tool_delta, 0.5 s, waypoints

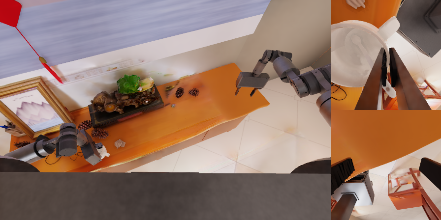R 537 868 638, -1 99 -13, 100 0 -7, 96. L -365 880 221, 8 99 -12, 57 -14 -81, 4. Base. Camera 1036, 0 86 51, 100 0 0

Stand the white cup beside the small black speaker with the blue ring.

R500500500500500500500 L500502511498500500496 B500500501
